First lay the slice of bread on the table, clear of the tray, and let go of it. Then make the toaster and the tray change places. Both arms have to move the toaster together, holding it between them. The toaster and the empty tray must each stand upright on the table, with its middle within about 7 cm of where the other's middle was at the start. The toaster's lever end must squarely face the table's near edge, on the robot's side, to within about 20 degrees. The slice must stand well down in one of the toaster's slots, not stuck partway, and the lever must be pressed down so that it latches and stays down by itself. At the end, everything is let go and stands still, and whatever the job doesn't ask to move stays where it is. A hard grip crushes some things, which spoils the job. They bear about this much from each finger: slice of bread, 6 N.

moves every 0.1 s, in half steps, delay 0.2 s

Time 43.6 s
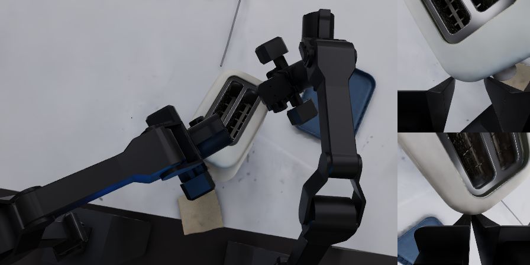C575 R544690329471594518453469583000 L495688292507595530548523415044

R497496493499488504500 L533492492503490495500
R497496493499488504500 L533492492503490495500
R497496493499488504500 L533494492501488496500
R497496493499486504500 L533492492503488495500
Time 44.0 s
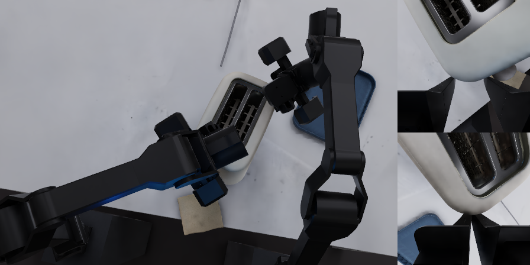C575 R546690329470594516448470580000 L500688288506595530553522418044

R497496493499488504500 L529492492503490495500
R495502493499488504500 L527498495503492495500
R497508493499488504500 L530504496503490495500
R497510493499490504500 L530508496503490495500
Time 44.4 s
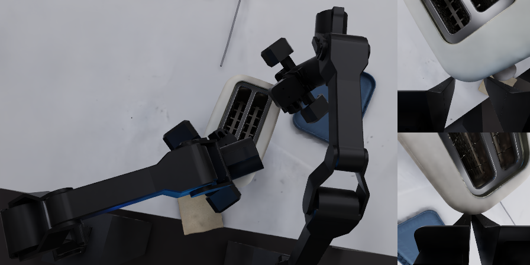C575 R548690329468594514442469575000 L504688285504595530558522422044

R498512492496490503500 L529508494503490495500
R492508491496492503500 L520502500503494495500
R489510494499496504500 L511506506
R487518494 L508512511
